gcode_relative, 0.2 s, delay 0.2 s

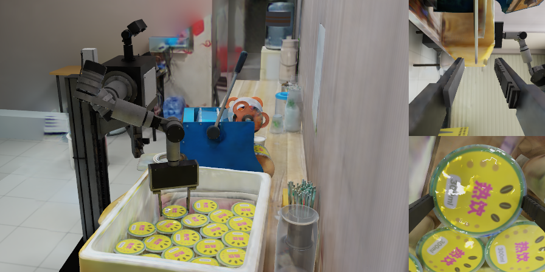R 291 -568 153, 0 0 -100, 94 34 0, 86. L 57 -70 170, 44 -90 1, -1 1 100, 32. Camera 519 -1777 870, -10 93 -34, 99 10 0

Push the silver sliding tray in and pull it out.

T1 G91 G1 X0.6 Y4.5 Z35.3 A-0.1 B0.0 C0.5 S79.1
T2 G91 G1 X5.8 Y-29.3 Z-2.8 A0.2 B0.1 C1.5 S24.8
